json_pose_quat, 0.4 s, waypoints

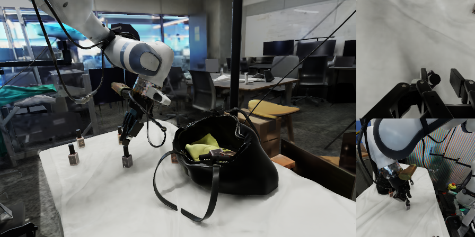R 518 191 104, -50 7 -86, 12 99 1, 37. Camera 317 -473 397, 51 80 -32, 83 -55 -4
{"arm": {"position": [0.518, 0.191, 0.104], "rotation": [0.260, -0.058, -0.964, -0.018], "gripper": 0.037}}

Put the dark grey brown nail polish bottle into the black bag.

{"arm": {"position": [0.518, 0.190, 0.084], "rotation": [0.259, -0.057, -0.964, -0.018]}}
